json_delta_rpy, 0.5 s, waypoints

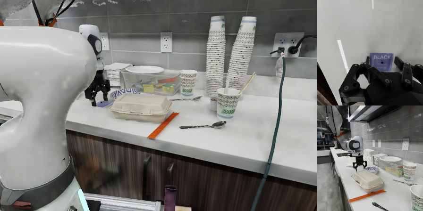R 537 125 5, -1 -1 -100, 95 -32 -1, 77. Camera -250 -262 332, 92 12 -38, 12 -99 0

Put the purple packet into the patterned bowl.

{"arm": {"position": {"x": -0.7, "y": -1.6, "z": 1.5}, "rotation": {"roll": 0.2, "pitch": 0.0, "yaw": -0.1}}}
